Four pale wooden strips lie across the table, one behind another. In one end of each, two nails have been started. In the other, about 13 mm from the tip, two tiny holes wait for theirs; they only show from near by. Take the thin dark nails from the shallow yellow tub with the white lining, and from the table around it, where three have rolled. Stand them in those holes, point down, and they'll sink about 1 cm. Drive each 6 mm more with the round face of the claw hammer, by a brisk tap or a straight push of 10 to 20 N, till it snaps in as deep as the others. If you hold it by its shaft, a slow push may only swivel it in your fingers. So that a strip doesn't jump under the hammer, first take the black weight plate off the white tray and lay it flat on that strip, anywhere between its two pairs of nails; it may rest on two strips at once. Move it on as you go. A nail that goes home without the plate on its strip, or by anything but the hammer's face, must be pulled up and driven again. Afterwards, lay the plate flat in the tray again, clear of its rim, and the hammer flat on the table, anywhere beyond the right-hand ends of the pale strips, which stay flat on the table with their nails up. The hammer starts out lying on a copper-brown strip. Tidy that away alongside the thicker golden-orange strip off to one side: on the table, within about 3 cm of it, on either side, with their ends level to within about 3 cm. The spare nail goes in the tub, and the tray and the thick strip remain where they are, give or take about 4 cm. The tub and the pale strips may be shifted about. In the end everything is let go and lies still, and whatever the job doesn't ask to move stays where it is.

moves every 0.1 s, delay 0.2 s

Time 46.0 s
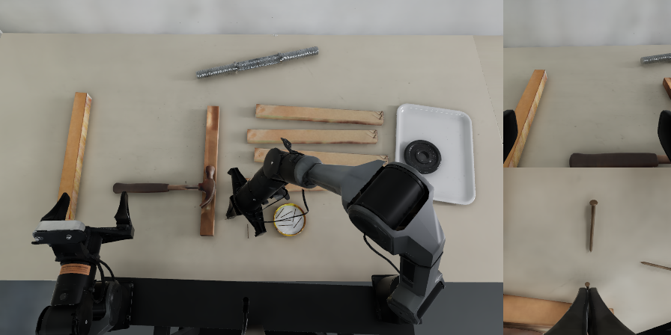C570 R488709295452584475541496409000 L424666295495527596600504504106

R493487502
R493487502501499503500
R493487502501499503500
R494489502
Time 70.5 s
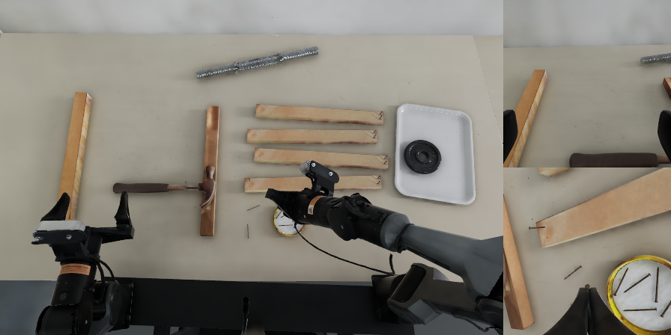C570 R517695299457584532585550484000 L424666295495527596600504504106

R496497506520482496500
R496497506520481495500
R496497506520481495500
R496498506519482495500
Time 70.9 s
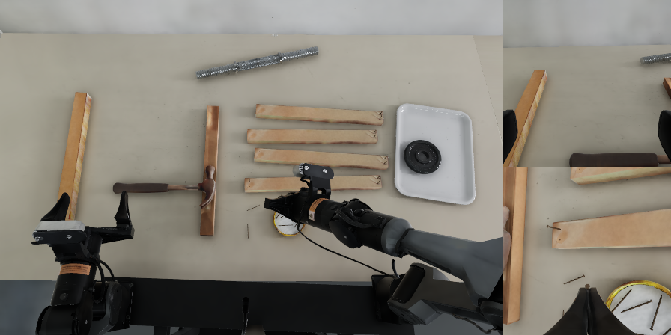C570 R516694301453579539588546511000 L424666295495527596600504504106

R496499506519482495500
R496501506519481495500
R496502506518480495500
R496503505518480495500
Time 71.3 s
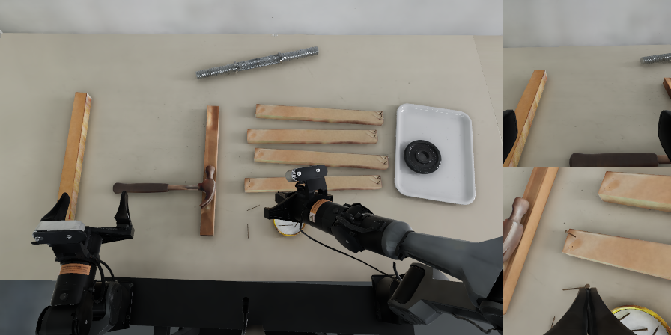C570 R515693303449574544585538537000 L424666295495527596600504504106

R496503506517480496500
R496504506517480496500
R495504506517479496500
R494505505516478497500
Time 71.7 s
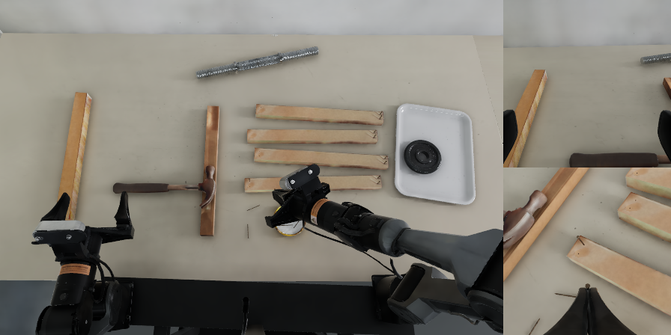C570 R514693305443569545576524560000 L424666295495527596600504504106

R494506504515477498500
R493507504514477499500
R492508503513476500500
R494505501509483501500
